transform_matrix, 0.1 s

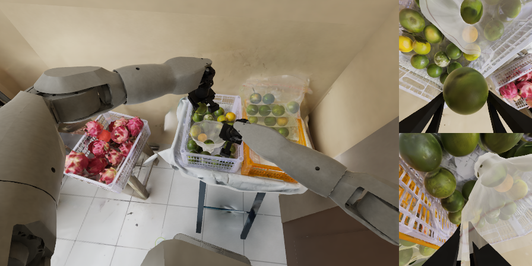R 617 80 152, 37 20 -90, 1 97 22, 8. L 685 238 244, 5 8 -100, -77 63 2, 59. Base. Head 17 57. Camera 137 77 888, 52 16 -84, 29 -96 0
right matrix: -0.927 0.011 0.374 0.617 0.093 0.975 0.203 0.080 -0.363 0.223 -0.905 0.152; gripper: 0.008
left matrix: -0.630 -0.775 0.048 0.685 -0.770 0.632 0.085 0.238 -0.096 0.016 -0.995 0.244; gripper: 0.059
base: 0.000 0.000 0.000
head: 0.304 0.997

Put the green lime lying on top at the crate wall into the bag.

right matrix: -0.926 0.011 0.376 0.617 0.094 0.974 0.204 0.080 -0.365 0.225 -0.904 0.152; gripper: 0.000
left matrix: -0.789 -0.614 0.003 0.653 -0.612 0.787 0.080 0.230 -0.052 0.061 -0.997 0.233; gripper: 0.019
